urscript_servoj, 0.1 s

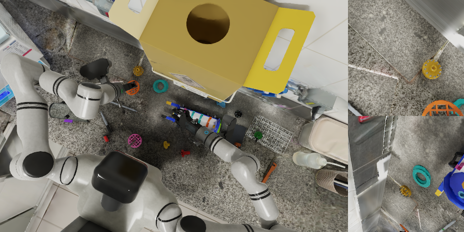R joints 22 60 -117 -115 -64 -38 255, 302 -49 166, 23 81 -53, -69 -25 -68, 19. L joints -65 -71 116 122 106 105 -309, 334 168 140, 37 4 -93, 65 -72 23, 18. Camera 216 -84 933, 10 4 -99, 41 -91 0
servoj([0.3825, 1.0401, -2.0443, -2.0109, -1.1095, -0.6565, 4.4499]) # right
rq_move(176) # right
servoj([-1.1323, -1.2305, 2.0200, 2.1209, 1.8537, 1.8326, -5.3888]) # left
rq_move(182) # left

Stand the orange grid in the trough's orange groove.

servoj([0.3752, 1.1135, -2.0982, -2.0615, -1.2064, -0.5753, 4.4168]) # right
rq_move(173) # right
servoj([-1.1829, -1.2388, 2.0073, 2.0206, 1.7751, 1.8783, -5.4033]) # left
rq_move(255) # left
